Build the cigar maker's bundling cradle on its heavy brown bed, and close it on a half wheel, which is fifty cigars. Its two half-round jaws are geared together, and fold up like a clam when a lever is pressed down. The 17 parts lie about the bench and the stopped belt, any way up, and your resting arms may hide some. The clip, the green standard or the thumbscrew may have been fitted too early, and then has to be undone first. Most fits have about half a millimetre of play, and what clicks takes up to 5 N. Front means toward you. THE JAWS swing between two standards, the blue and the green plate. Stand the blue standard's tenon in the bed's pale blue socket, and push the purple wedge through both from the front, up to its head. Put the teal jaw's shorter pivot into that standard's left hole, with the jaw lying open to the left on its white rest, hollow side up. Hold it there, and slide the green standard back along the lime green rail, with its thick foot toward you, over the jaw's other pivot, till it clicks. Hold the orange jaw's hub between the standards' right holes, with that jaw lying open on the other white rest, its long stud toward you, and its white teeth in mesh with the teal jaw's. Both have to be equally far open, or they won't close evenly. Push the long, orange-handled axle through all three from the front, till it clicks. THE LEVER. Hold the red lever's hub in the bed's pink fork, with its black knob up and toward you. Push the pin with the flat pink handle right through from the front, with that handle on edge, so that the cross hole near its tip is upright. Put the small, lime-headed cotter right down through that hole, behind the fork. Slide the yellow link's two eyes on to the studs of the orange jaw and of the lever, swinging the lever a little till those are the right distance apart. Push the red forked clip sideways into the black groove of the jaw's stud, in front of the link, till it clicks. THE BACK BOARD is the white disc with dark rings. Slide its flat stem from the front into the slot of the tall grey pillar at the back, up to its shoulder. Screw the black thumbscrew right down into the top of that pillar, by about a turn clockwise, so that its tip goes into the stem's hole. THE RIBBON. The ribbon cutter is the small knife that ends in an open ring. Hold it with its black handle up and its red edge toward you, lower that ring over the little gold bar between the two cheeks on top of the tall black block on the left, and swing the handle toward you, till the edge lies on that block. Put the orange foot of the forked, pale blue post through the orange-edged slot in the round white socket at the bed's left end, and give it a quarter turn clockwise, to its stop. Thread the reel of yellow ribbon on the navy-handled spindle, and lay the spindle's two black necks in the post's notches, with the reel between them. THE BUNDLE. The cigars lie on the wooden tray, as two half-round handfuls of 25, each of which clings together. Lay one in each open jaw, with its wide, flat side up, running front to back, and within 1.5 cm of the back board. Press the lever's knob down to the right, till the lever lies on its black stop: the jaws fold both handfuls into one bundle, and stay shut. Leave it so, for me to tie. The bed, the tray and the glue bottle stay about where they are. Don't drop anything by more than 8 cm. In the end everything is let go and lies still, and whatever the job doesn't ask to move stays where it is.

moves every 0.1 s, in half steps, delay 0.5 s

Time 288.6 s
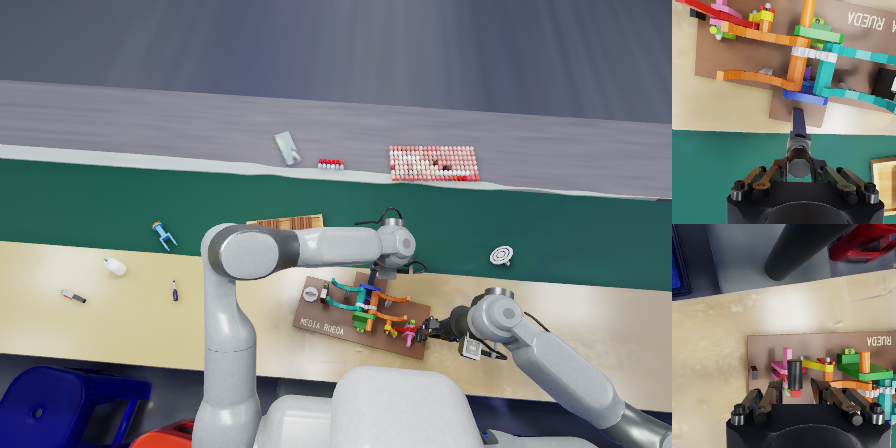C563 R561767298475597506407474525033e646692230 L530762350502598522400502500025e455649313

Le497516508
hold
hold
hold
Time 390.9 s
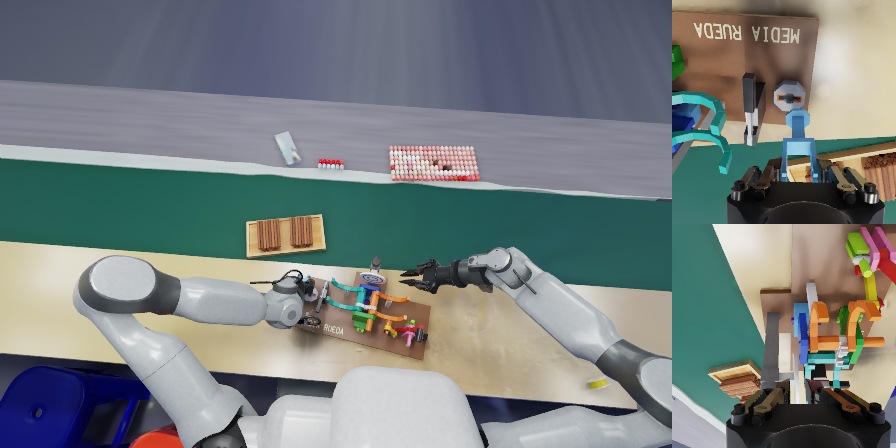C563 R547762337432571518474499403019e639669253 L478778341514586549402504520037e401657298

L500506498
L502512498
L500514498
L498514500
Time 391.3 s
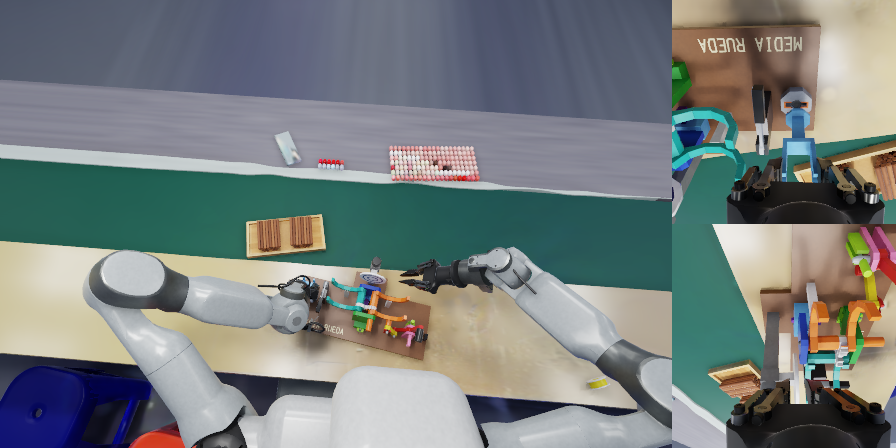C563 R547762337432571518474499403019e639669253 L479779339513586549403501524037e404657301

L498512502
L498510500
L498508500
L500506500
L500506502
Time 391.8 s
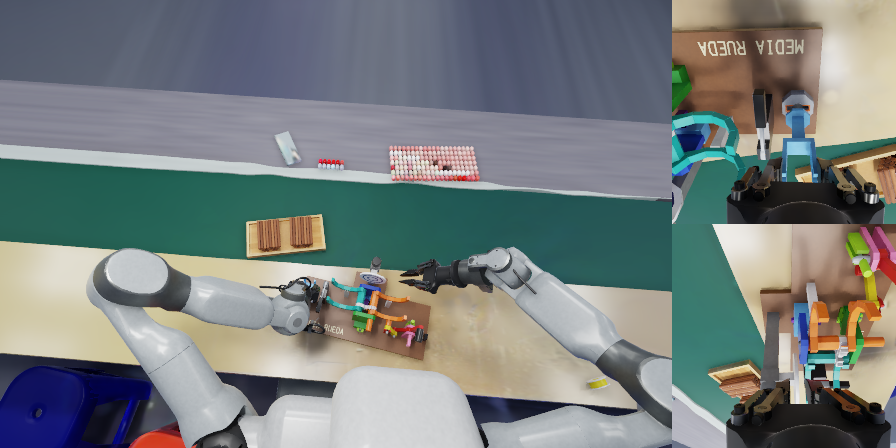C563 R547762337432571518474499403019e639669253 L480781339513586549403501525037e405658302

L500506502
L498506502
L498506500
L498506500
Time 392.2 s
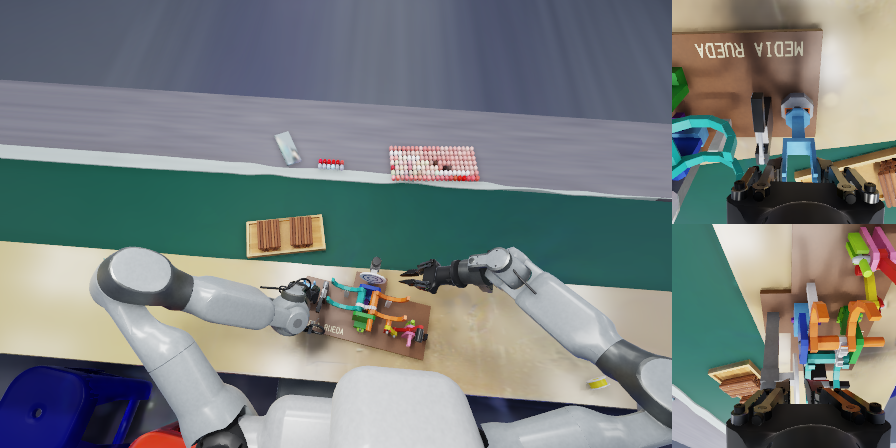C563 R547762337432571518474499403019e639669253 L480782339513586549403501525037e405659303

L500506500
L500506502
L498506502
L498508502
